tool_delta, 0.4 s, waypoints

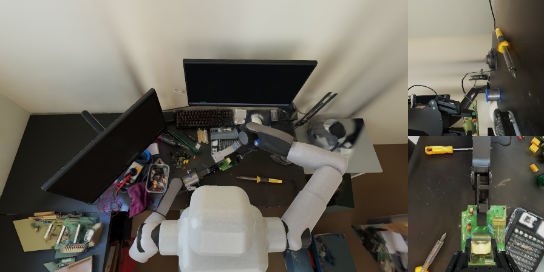R 124 1069 339, -23 97 -12, -44 0 90, 29. L 83 1095 318, 90 0 44, -1 100 1, 25. Camera 1192, -1 91 41, 100 1 0

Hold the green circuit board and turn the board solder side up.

R500500500500500500471 L500500502500500500497
